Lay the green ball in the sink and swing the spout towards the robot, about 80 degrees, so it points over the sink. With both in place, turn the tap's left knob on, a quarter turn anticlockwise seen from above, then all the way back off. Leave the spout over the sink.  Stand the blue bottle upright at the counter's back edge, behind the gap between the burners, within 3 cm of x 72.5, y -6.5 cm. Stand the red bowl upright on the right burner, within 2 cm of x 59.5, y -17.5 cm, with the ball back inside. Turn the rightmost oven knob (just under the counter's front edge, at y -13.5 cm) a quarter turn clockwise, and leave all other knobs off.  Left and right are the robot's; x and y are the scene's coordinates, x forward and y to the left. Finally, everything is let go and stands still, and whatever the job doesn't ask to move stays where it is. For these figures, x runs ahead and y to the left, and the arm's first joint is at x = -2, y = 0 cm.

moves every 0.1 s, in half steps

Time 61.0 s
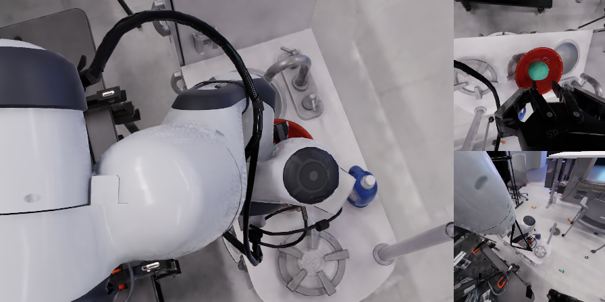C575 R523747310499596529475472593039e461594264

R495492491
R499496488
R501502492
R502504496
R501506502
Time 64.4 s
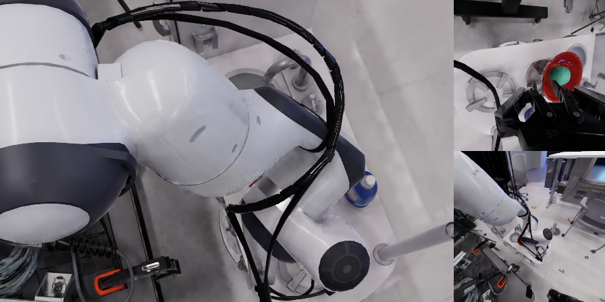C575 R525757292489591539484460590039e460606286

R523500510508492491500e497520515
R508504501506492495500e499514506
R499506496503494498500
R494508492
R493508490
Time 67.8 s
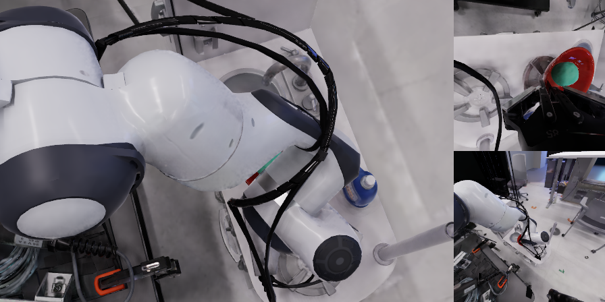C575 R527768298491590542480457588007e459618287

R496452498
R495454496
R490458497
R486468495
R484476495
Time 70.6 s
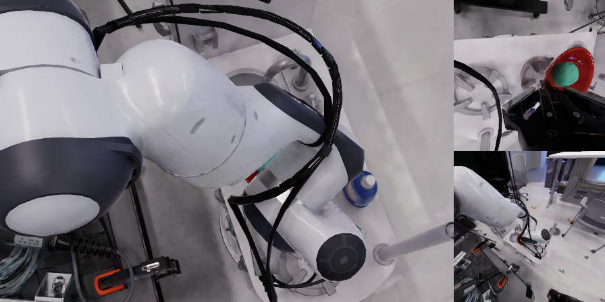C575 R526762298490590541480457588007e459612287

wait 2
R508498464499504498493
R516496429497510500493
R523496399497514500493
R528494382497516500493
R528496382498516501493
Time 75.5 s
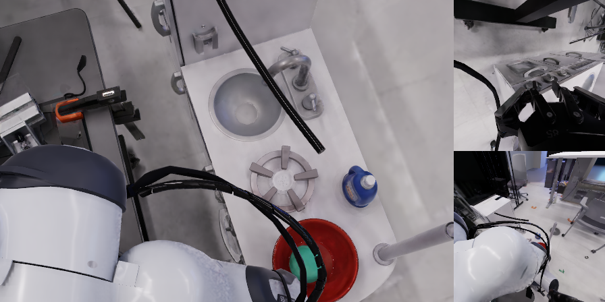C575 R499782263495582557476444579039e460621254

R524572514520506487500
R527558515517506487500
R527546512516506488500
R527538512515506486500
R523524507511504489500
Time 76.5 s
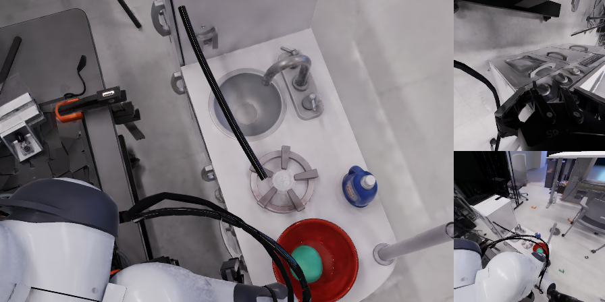C575 R503794265502578563476440576039e455638251

R501494502506502495500
hold
hold
hold
hold
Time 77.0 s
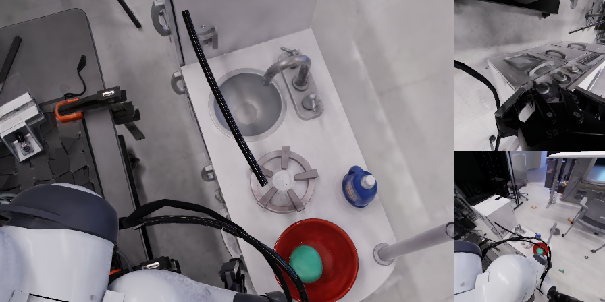C575 R504793265504576565475438574039e454638249

hold
hold
R496500511
R492500516
R490500523
R487500523
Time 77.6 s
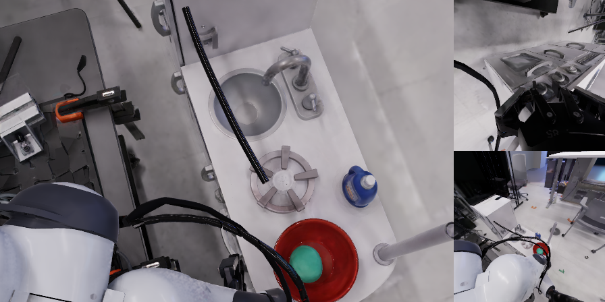C575 R503793267505575566475437574039e454638250

R487500523
R487500523
R487500520
R488498517494498502500
R490498513494498502500
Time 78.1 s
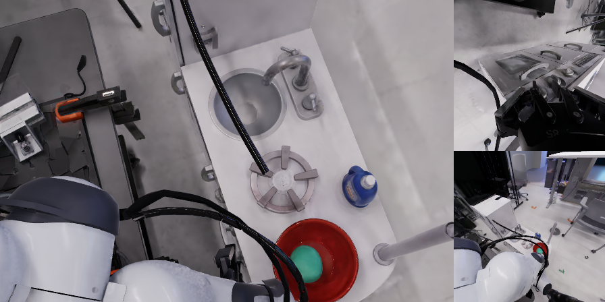C575 R501794272504574567475436572039e455638251

R492496509493500500500
R492496503493500500500
R494494499493500500500
R495494496493500500500
R498492494493500500500
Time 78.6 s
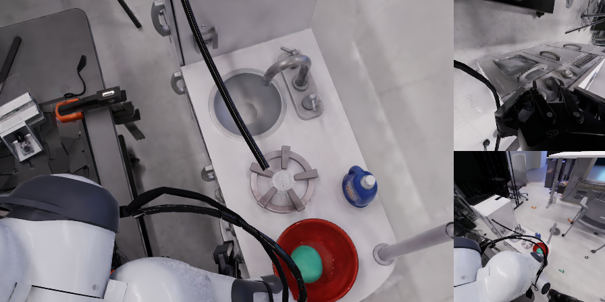C575 R501794274504574567474436572039e455638252

R498492494491500502500
R498492494492500503500
R498492497494500502500
R497494500
hold
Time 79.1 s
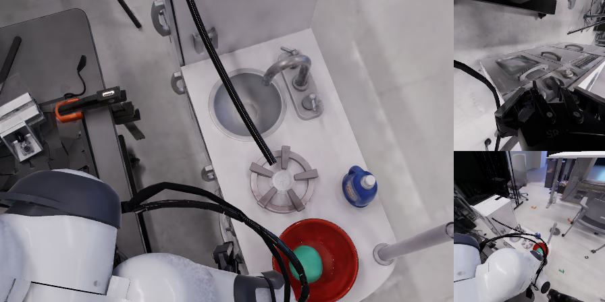C575 R500793273504576565475438574039e456636252

hold
hold
hold
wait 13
R499502488
R494502476
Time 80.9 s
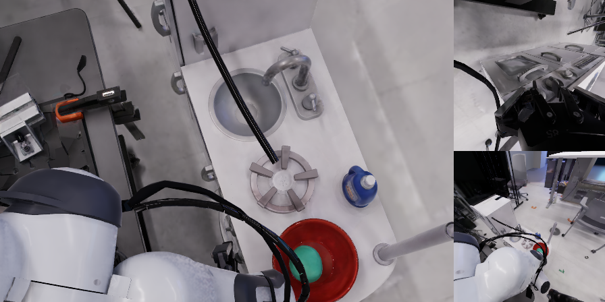C575 R500793273504576564475438575039e456635252

R495490464496496501500
R493478452491494505500
R493456458485490507500
R489436466483486511500
R484420477480484513500
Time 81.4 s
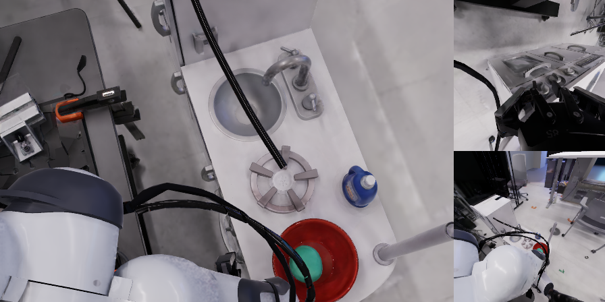C575 R502790267502579561475441577039e457631253

R483410481478484514500
R482404483480486513500
R481400482480488510500
R485392481482490509540
R490386480480492507540
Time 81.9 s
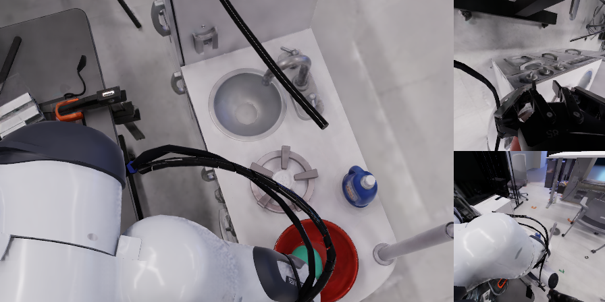C575 R505775266496584554473447580046e461616258

R487412483485494507540
R481440485488494507536
R473468485490496507526
R472486484492496506517
R475494484492496503507
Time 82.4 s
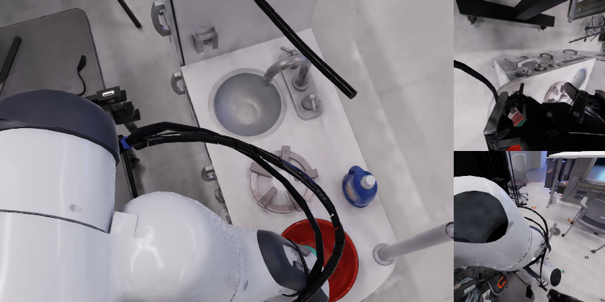C575 R505766266494585552473449582087e462606261

R479494483492496503500
R486490488494496502500
R494490495
R499492498
R501496502
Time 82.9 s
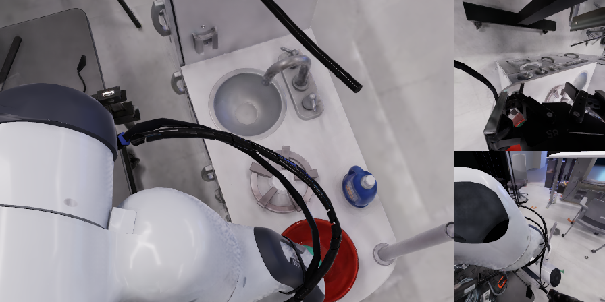C575 R503765264493587549472451583087e462604262

hold
hold
R500504497
R500504497
hold
hold
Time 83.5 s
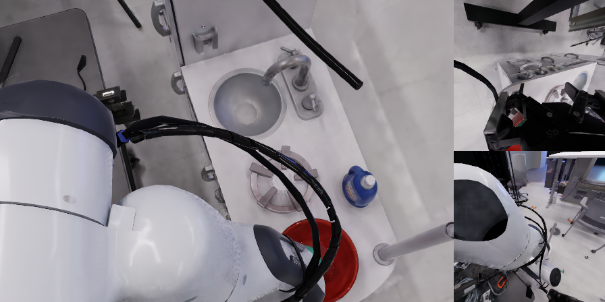C575 R502765264492587549472451583087e462604262

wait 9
R504502502
R506500501
R506500501
hold
hold
hold
hold
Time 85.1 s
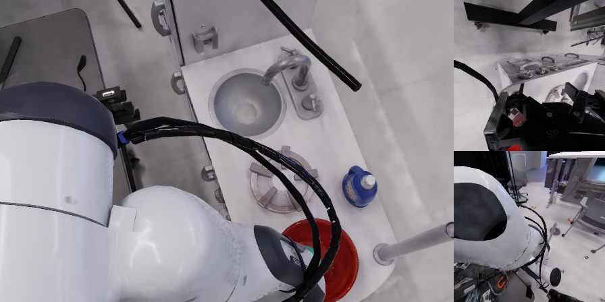C575 R503765264493587549472451583087e462604262

hold
hold
hold
hold
hold
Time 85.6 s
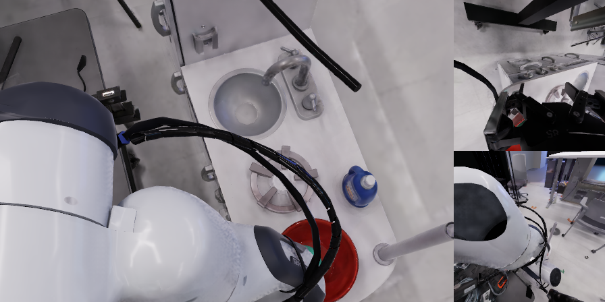C575 R503765264493587549472451583087e462604262

hold
hold
hold
hold
hold
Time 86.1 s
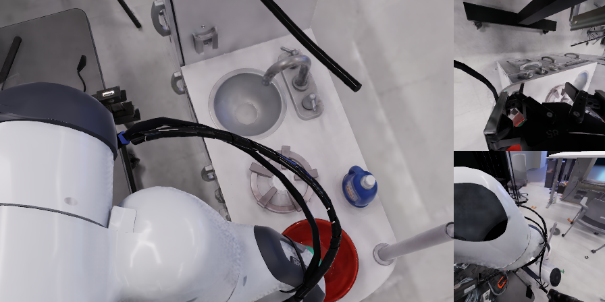C575 R503765264493587549472451583087e462604262

done
